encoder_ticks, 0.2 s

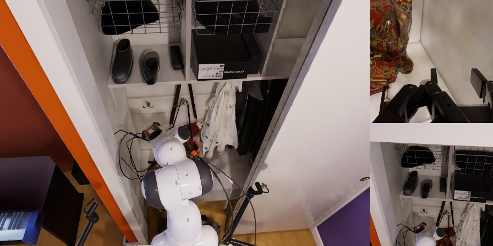R joints 9 3 2 -137 62 157 -49, 560 136 547, 36 43 -83, -19 90 39, 49. Camera -241 8 1720, 64 -2 -77, -3 -100 0
2152,2079,2074,485,2757,3836,1489,49

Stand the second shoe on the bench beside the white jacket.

2131,1883,2068,416,2615,3746,1615,48
